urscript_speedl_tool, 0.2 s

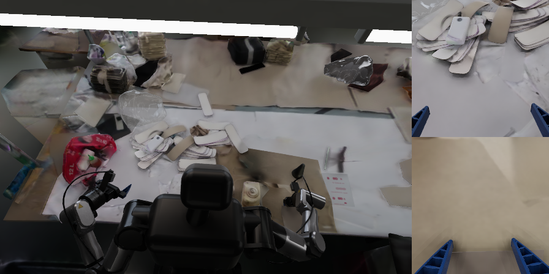R 523 1349 432, 0 97 23, 100 0 3, 61. L -423 1103 466, 34 57 75, 91 1 -42, 101. Camera 1362, 1 83 56, 100 -1 0

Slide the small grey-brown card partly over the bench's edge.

speedl(in_tool([-0.048, 0.004, -0.012, -0.03, 0.01, 0.06]), a=5) # right
rq_move(103) # right
speedl(in_tool([0.000, 0.000, 0.000, 0.00, 0.00, 0.00]), a=5) # left
rq_move(0) # left
